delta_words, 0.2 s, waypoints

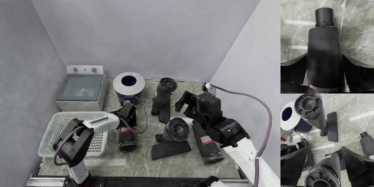R 230 549 364, -2 48 87, 93 32 -16, 87. L -72 829 412, 1 84 54, 100 -6 7, 82. Camera 867, 2 78 63, 100 -2 0

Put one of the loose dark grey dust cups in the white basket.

R right 0 L right 2 up 5 away 2 tipaway 1 tipright 1 close 42
